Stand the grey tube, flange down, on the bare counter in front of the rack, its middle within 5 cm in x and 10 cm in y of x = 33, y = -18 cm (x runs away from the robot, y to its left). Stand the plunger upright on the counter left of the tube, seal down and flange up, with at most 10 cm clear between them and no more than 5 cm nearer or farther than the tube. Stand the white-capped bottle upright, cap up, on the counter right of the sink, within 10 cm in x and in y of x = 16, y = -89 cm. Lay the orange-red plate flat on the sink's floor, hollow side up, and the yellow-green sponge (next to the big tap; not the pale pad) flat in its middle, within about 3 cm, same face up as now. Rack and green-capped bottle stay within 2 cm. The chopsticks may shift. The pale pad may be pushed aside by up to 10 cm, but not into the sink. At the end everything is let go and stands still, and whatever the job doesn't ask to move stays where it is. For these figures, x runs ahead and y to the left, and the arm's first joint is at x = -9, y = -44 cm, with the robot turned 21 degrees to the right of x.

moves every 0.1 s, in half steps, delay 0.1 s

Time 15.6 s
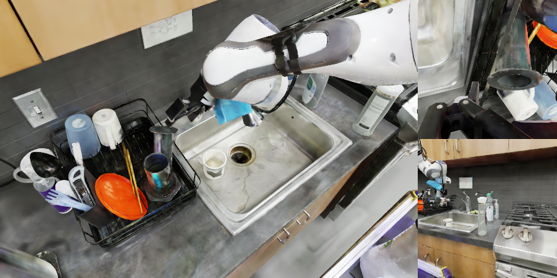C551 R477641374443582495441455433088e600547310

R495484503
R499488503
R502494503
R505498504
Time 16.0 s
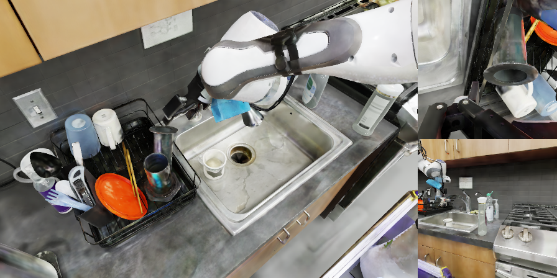C551 R475639374443582496440455434088e600547310

R507498503
R505498501
R504498500
R503498498
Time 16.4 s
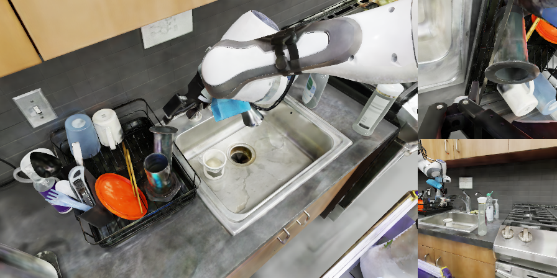C551 R476639375443582497440455434088e600547310

R503500498
R503500498
R503502498
R503502498
R503502498
R490518492497504499500
R478536487493508497500
R465554488489506493500
R454566493487502489500
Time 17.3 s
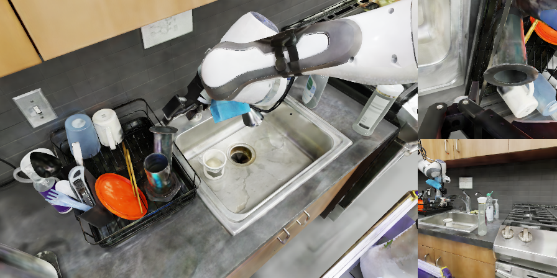C551 R475640373443582496438455436088e600547310

R447564502487498489500
R444556508487494489500
R445546510487492489500
R448538511487492489500
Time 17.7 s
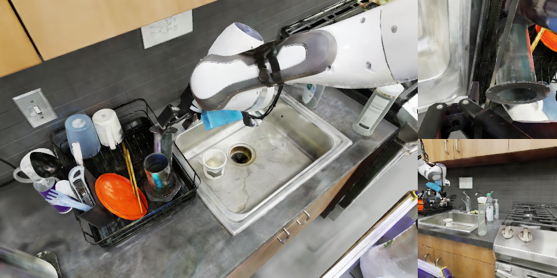C551 R472648372448585492436455438088e594550314

R451532511488492491500
R453530512488494491500
R464524510490494495500
R472518508492496495500
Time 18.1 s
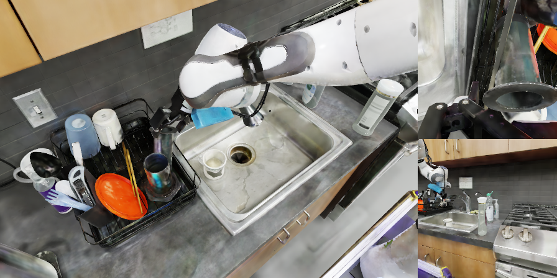C551 R467652373451586487436455438088e590553318

R478512506493498497460
R483508503495498496460
R488508503496498498460
R490514503496498498460
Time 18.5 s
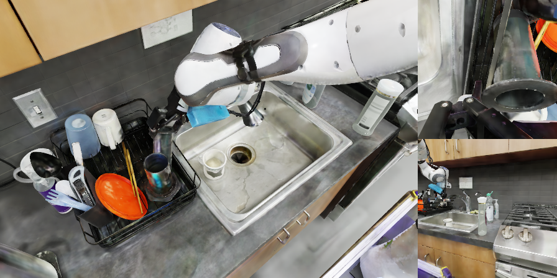C551 R465653373452586485436454438082e588555320

R488510503496498498460
R489510502499498498460
R489502502509500504490
R488492500519500507490
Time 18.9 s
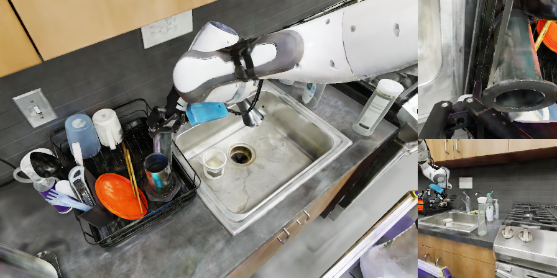C551 R465653374453587484436454438082e586555321

R490480499529500513490
R495470499536500518490
R506456494542500515490
R518442487544500511490
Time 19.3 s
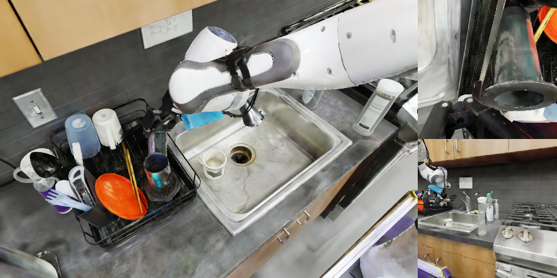C551 R460652375449586493438458434082e585555319

R528422476546500503490
R534406468545502496490
R537396461544504492490
R540394457543506493490
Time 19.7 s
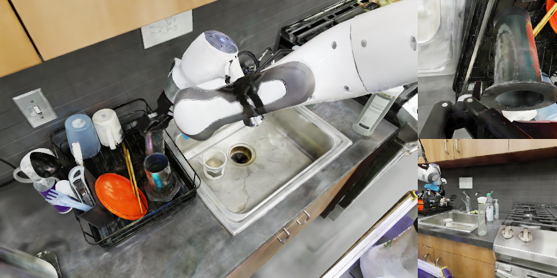C551 R459646374449586509439472426082e587553315

R549404454538506493490
R559416448532504495490
R592436435521504492490
R620448425514504492490
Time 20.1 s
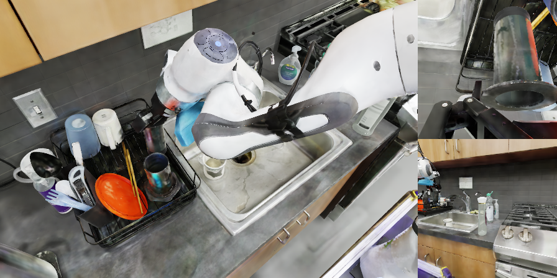C551 R462632368454584530436493423082e596548307

R637460422506504491490
R644468417503502493490
R630476426
R612482434500500496490
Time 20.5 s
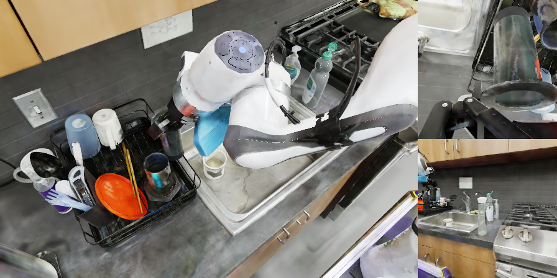C551 R475627360459584535434499425082e608544302

R582488450
R554492462
R536496471
R528498476
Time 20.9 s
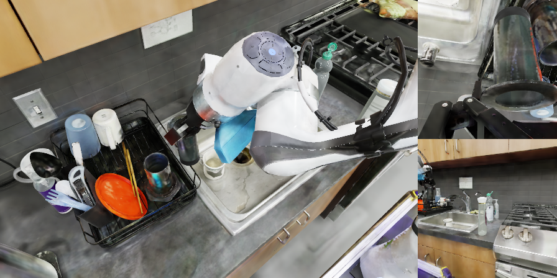C551 R484626356461585535434500425082e617543298

R524498478
R523494479
R519492481
R516492488
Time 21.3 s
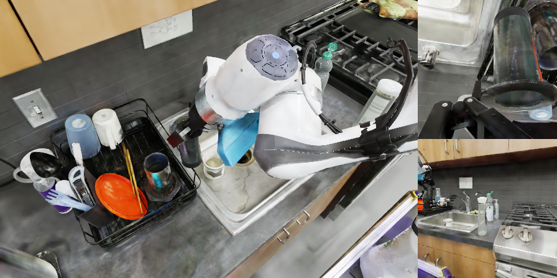C551 R485626355461585534434500425082e618542298

R511496495
R507498503
R501502506
R497502507
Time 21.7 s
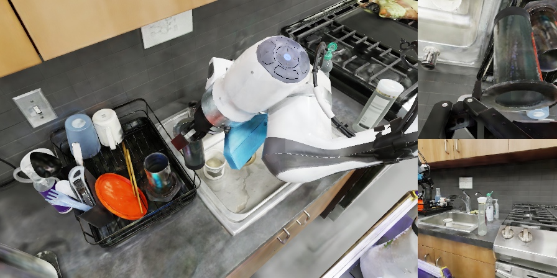C551 R488625352460585534434500424082e622542296

R494502506
R495502503
R494502501
R494502501
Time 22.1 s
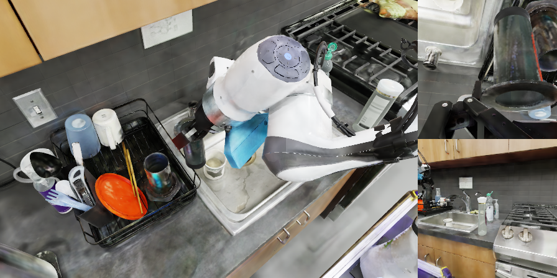C551 R488625353460585535434500425082e622542296

R494502501
R494502501
R494500501
R494498501
R494498501
R495496503
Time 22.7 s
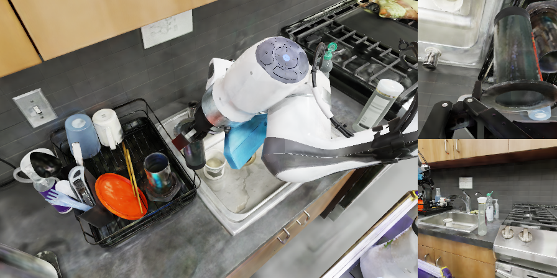C551 R488626353461585535434500425082e622542296

R495498503
hold
hold
hold
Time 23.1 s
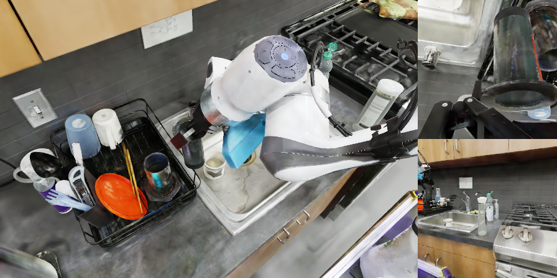C551 R487625353460585535434500425082e621542296

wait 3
R503500475501494502490
R506502447503490501490
R512506399503480501490
R520508359503474501490
R527510332501468502490
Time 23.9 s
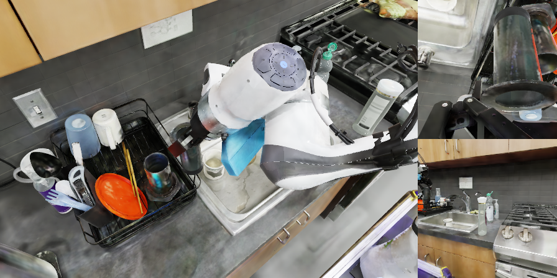C551 R486626346460585533438501422082e622542295

R528512319501466502490
R519522323500468504490
R506532328498470504490
R483550340498474504490
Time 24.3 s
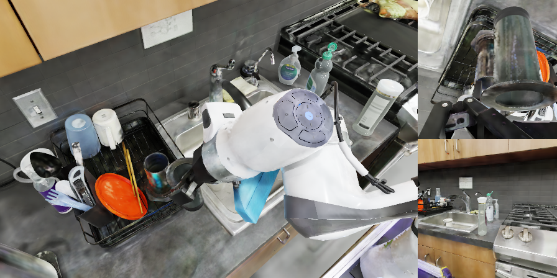C551 R486628321455585528453504412082e626542292

R462562348498476504490
R443576357498478504490
R430588365497480502490
R431598394497484502490
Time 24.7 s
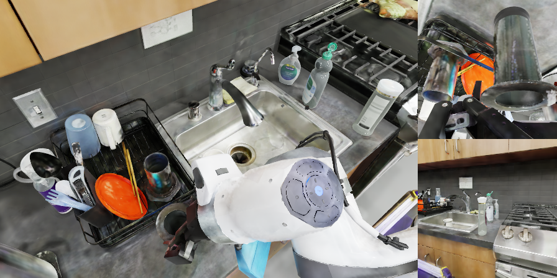C551 R482636297451584522465505406082e622543290

R435604420495488503490
R451606455495494503490
R469606476494498501490
R480586486494500501490
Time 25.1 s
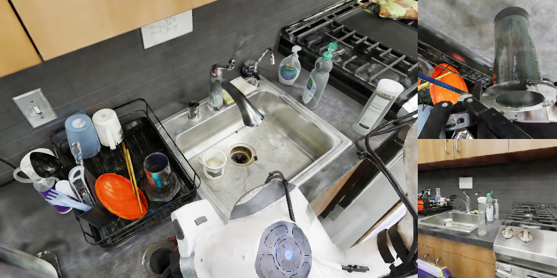C551 R475651286450584520471506404082e607544293

R487566489493500504490
R490546487493500504490
R494536487495500503490
R497522488495500503490
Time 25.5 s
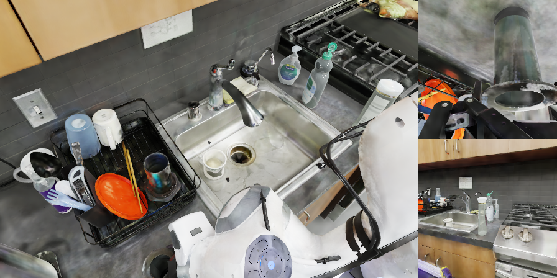C551 R473662286451585519471505404082e598546296

R500516488
R504516488
R505516490
R505516490
